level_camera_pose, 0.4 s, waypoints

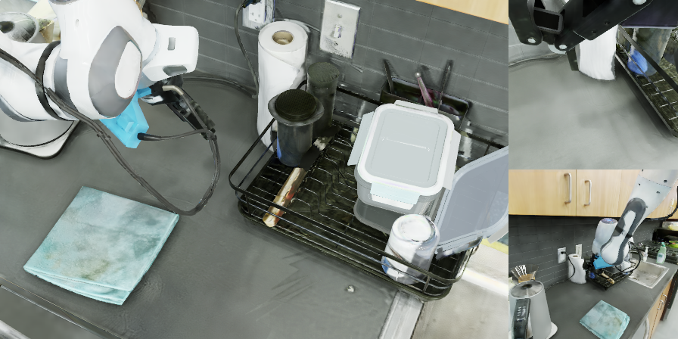R -100 737 743, 33 91 25, 64 -2 -77, 89. Camera 918, 0 76 65, 100 0 0
R475684436533591525564498423089

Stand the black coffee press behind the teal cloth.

R515678448554577535555500417089
